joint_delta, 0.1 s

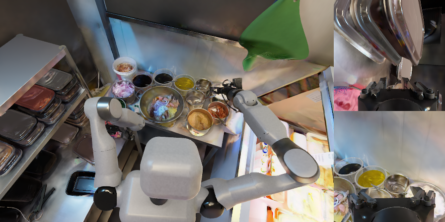R joints -85 -35 52 96 122 -26 0, 654 -308 314, 78 25 -58, 29 -96 -1, 88. L joints 112 82 -42 -109 -5 -19 78, 378 431 106, -6 89 -45, -3 45 89, 31. Camera -89 -17 1141, 54 1 -84, 6 -100 2

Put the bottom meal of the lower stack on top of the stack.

L525483528536528486489501
